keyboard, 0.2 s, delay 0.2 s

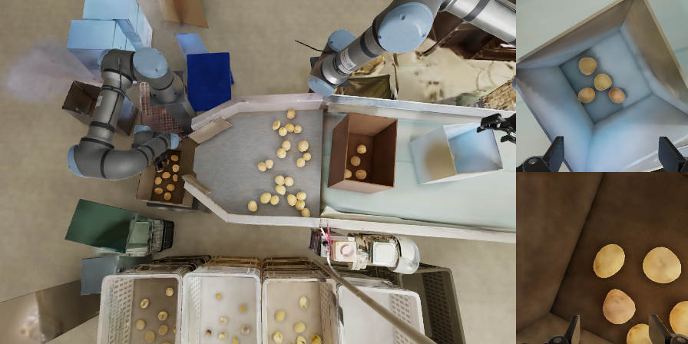R -580 1633 398, 9 98 18, 26 15 -95, 66. L 816 962 323, -7 100 0, -92 -6 39, 88. Camera 1725, -1 98 19, 100 1 0

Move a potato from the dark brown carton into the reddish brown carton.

R> x1
